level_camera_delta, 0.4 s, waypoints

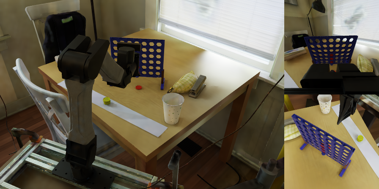R -40 570 983, 14 19 97, 99 1 -15, 0. Camera 726, 0 59 81, 100 0 0

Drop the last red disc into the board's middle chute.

R516599536444504508500
